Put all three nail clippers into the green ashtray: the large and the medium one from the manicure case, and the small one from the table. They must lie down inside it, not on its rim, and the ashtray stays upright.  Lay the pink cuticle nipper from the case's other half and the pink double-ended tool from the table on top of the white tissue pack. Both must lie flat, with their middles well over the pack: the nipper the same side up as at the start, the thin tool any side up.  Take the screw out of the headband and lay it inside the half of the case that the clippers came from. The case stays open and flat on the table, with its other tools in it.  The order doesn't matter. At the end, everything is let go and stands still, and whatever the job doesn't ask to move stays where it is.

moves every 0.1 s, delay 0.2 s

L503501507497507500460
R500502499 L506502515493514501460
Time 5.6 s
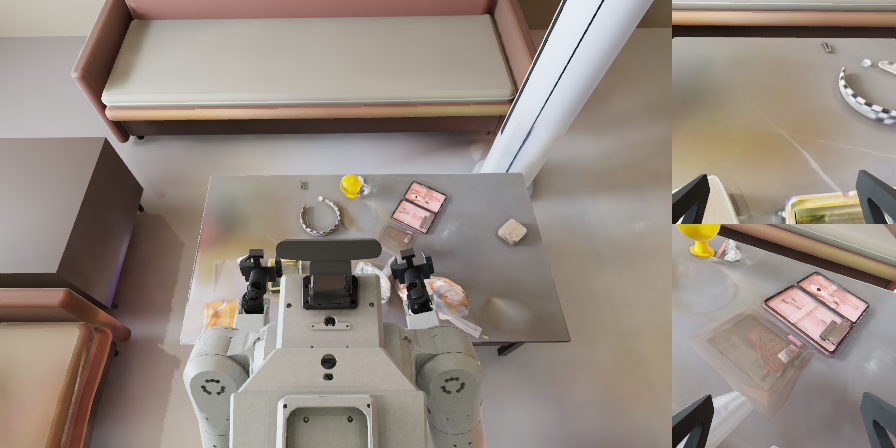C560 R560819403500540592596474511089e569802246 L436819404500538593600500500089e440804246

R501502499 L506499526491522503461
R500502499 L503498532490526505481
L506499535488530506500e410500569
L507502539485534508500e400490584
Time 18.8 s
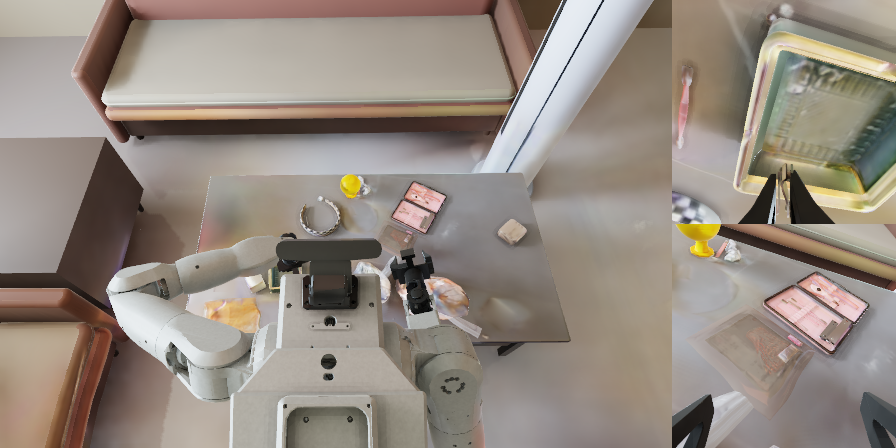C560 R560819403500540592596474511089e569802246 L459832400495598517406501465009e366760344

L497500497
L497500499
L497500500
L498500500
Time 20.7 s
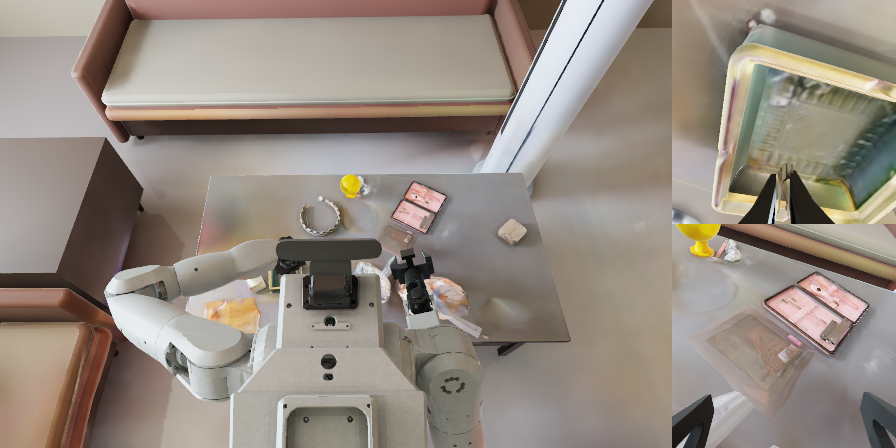C560 R560819403500540592596474511089e569802246 L457836399495598516407501464009e365760342

L503508499
L503508499
L503506500
L503503500
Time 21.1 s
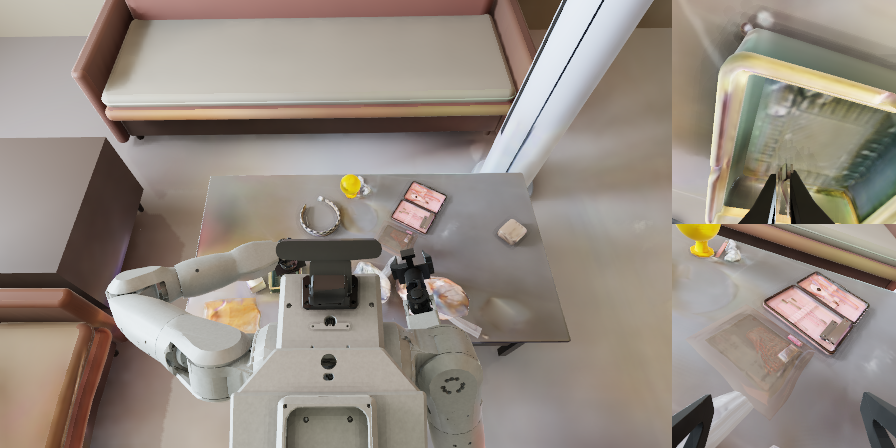C560 R560819403500540592596474511089e569802246 L457839399495598517407501464009e365761342

L503501501
L503500501
L503500501
L503500500
hold
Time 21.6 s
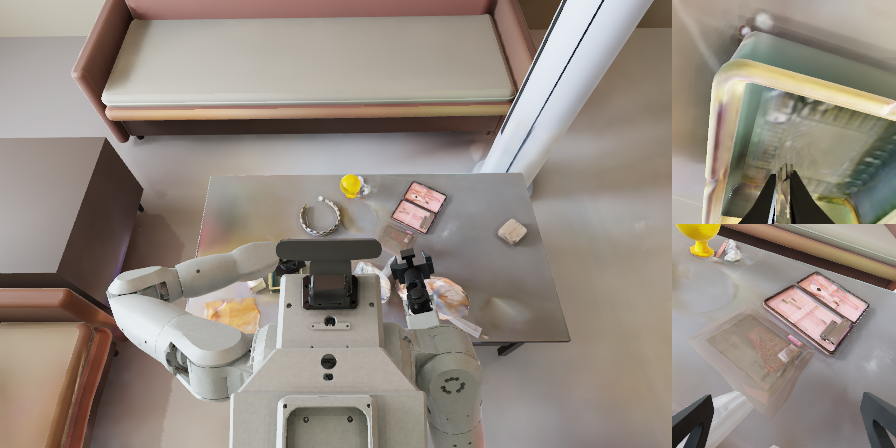C560 R560819403500540592596474511089e569802246 L457840399495598516407501464009e366761342

hold
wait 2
L500500500500500500514
L500500500500500500510
L500500500500500500508
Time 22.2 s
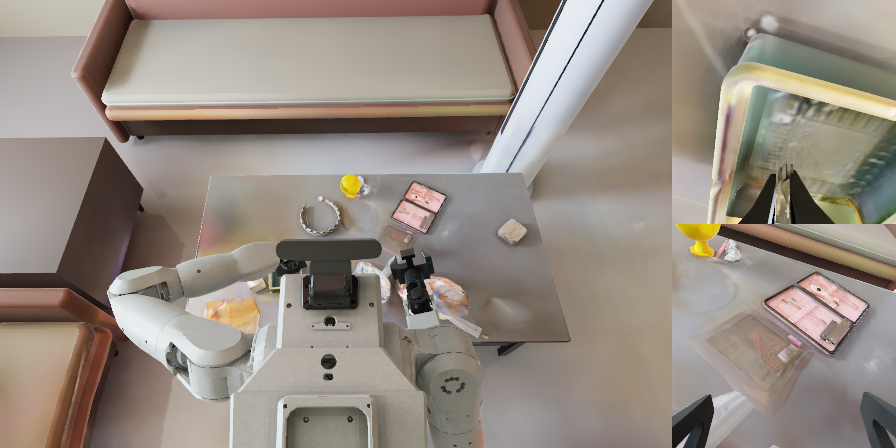C560 R560819403500540592596474511089e569802246 L457840399495598517407501464009e366761342

hold
hold
hold
hold
